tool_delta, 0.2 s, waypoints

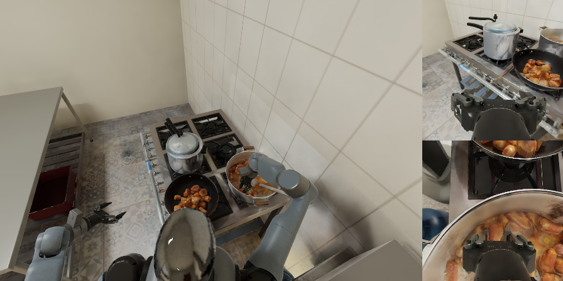R 222 1105 626, -17 98 -6, -34 0 94, 36. L -465 938 432, 38 59 71, 88 0 -47, 103. Camera 1174, 1 71 70, 100 -2 0

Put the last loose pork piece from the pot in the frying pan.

R500500500500500500488
